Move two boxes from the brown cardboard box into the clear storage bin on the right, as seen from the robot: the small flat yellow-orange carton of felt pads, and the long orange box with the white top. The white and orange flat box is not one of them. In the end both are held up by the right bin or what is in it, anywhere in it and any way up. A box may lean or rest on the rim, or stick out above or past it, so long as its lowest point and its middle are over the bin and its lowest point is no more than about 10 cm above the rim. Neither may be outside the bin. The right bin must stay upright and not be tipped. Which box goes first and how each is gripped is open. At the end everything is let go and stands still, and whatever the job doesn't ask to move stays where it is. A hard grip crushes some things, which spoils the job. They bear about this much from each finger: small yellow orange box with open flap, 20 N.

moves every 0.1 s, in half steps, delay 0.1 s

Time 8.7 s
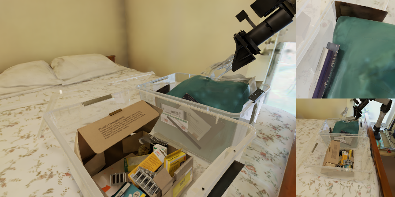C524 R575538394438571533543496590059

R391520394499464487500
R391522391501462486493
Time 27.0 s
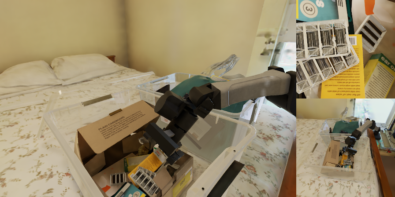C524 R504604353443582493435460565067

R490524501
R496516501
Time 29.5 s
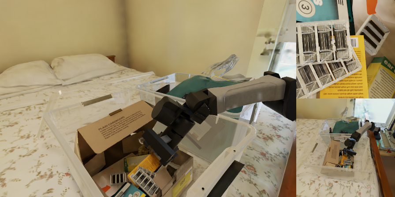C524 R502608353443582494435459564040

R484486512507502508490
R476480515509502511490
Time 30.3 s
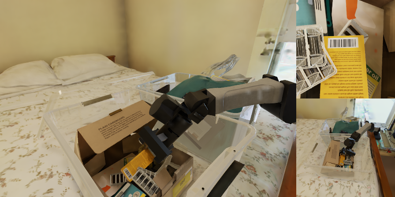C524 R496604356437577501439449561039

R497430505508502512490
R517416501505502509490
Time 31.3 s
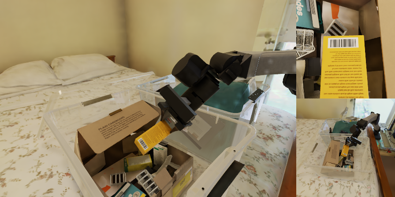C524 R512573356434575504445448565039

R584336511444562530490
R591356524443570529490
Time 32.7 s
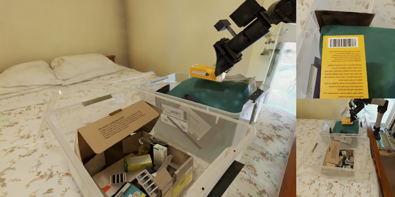C524 R567545403449571549565495575039

R547526536497528505490
R530518513499516508490
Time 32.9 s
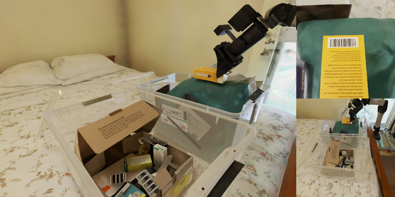C524 R572549408455573552572496569039

R524514506501512507490
R524512506498510504490
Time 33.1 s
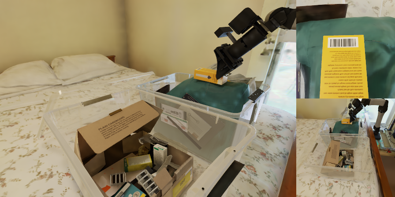C524 R572550408454571553574498567039

R522510504498508501490
R522508504498508501490
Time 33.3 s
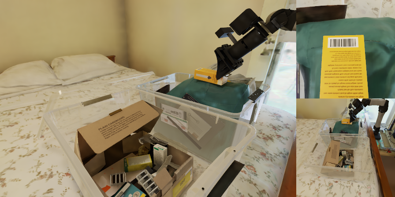C524 R572551408454571554574498567039

R522506504498508501490
R522506504498508501490
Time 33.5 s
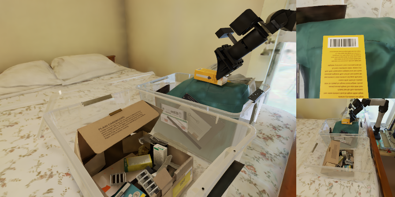C524 R572551408454570554574498567039

R521506503498508501490
R520504501499506498490
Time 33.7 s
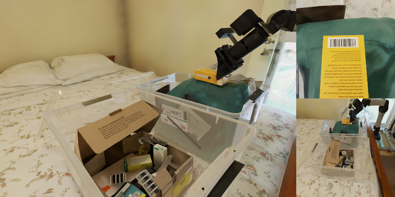C524 R573551409453570554575499566039

R514502501
R511502501
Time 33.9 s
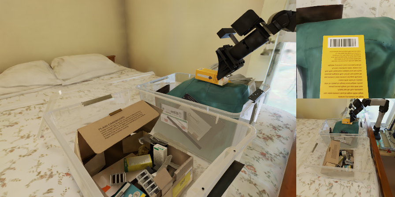C524 R573551409454570554576499565039

R510502502
R508502501
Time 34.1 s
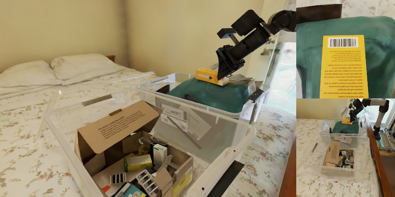C524 R574551409454570555576500565039

R506502500
hold
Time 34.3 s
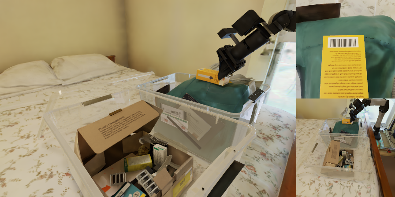C524 R574551409455570555577499564039

hold
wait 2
R500500500500500500527
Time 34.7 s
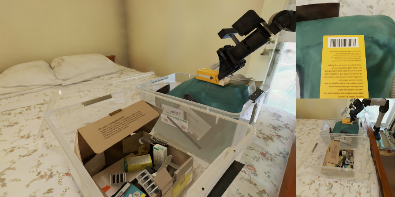C524 R575551409455570555577499564039

R500500500500500500527
R497498500500498500520
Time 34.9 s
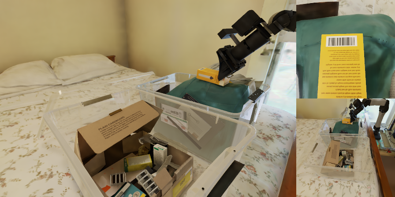C524 R576552409456571555577498564056

R490490501
R487488501502498506500
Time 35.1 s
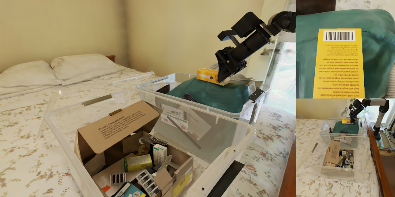C524 R576553409458572555577497564067

R487488501501498507500
R495470494504498507500
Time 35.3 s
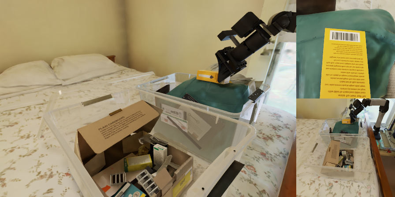C524 R576553409457572555577497564067

R502452485505498509500
R512420474509498511500
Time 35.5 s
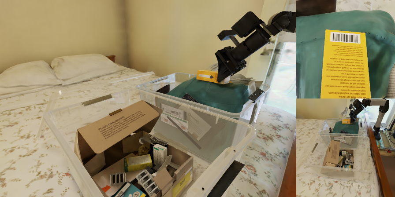C524 R576553409457572555577497564067

R521390466513498515500
R516388467514498519500
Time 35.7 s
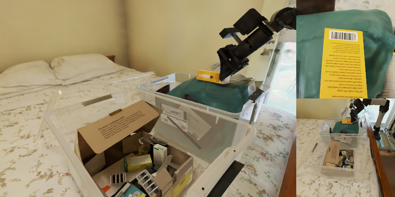C524 R578549407458572555577496564067

R514404474513500518500
R508442485508502512500
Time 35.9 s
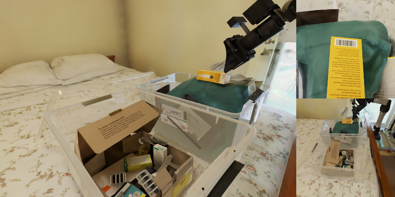C524 R579540405454567557576498565067

R501472489504502505500
R498486491
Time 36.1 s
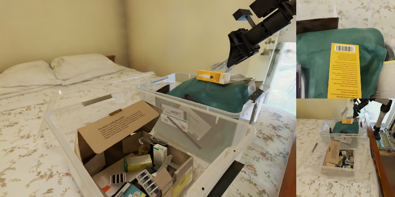C524 R580537404453565559577498564067

R496486493
R495486494
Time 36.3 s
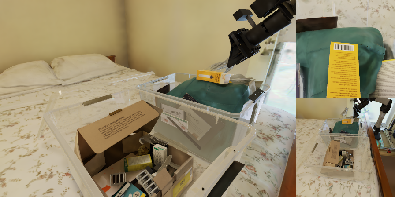C524 R581537404453566559577497564067

R493486492
R495490494
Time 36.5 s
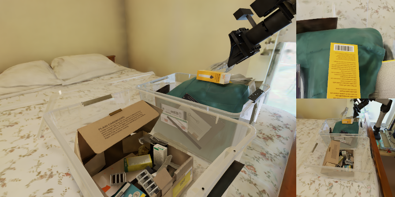C524 R581536404453565560577497564067

R496496495
hold
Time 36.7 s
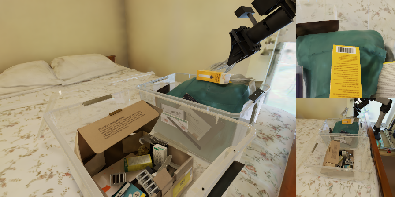C524 R580535403452564560577498564067

hold
hold
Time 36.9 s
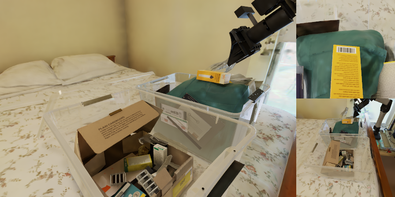C524 R580535403452564560577498564067

hold
hold
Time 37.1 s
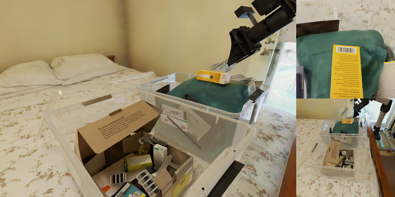C524 R580535403452564560577498564067

hold
hold
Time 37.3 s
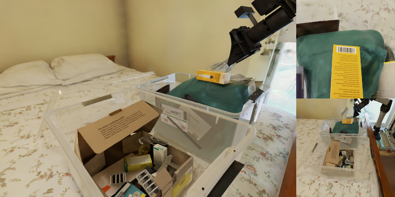C524 R580535403452564560577498564067

hold
hold
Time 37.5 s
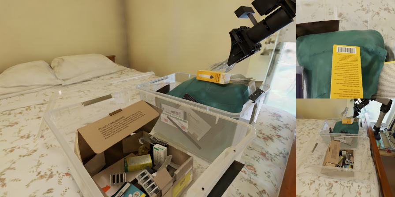C524 R580535403452564560577498564067

hold
hold
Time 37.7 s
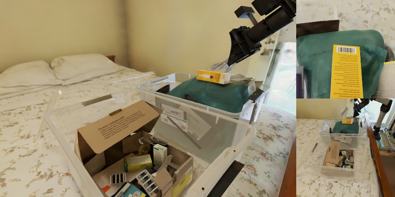C524 R580535403452564560577498564067

hold
hold
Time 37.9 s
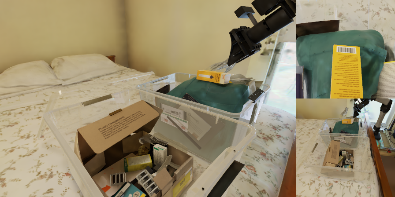C524 R580535403452564560577498564067

hold
hold
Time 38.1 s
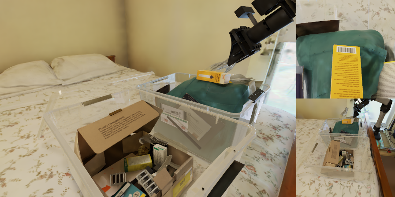C524 R580535403452564560577498564067

done
